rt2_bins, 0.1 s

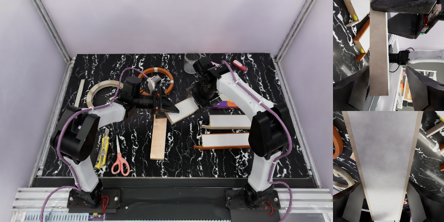R 355 -87 139, 25 12 -96, -81 -52 -27, 64. L 305 -4 159, 8 -97 -25, -19 -26 95, 61. Camera -174 7 949, 52 2 -85, 1 -100 -2

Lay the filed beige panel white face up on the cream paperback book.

0 130 127 128 127 130 126 188 127 138 130 128 129 128 75
